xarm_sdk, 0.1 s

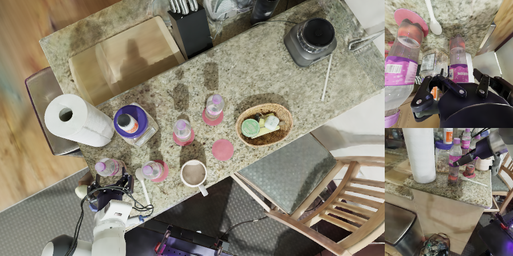R 414 350 134, 68 40 -61, -51 86 0, 86. Camera 487 80 1079, 16 5 -99, 28 -96 0
arm.set_servo_cartesian([413.7, 350.3, 134.0, -179.6, 52.1, -149.3])
arm.set_gripper_position(844)

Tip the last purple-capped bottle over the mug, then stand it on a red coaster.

arm.set_servo_cartesian([427.3, 360.6, 128.1, -179.3, 52.0, -148.7])
arm.set_gripper_position(850)
